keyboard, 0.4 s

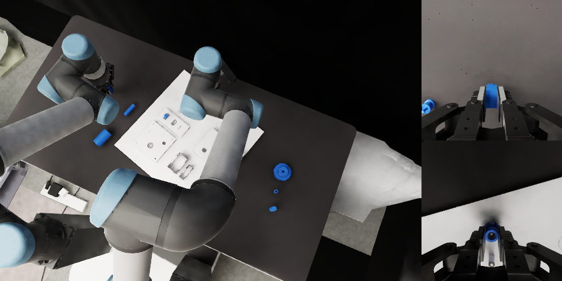R -6 1088 430, 0 100 0, 56 0 -83, 14. L -366 1083 464, 0 100 0, 39 0 92, 12. Camera 1130, 0 97 24, 100 0 0

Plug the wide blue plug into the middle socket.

R> f2 x13 L> x12
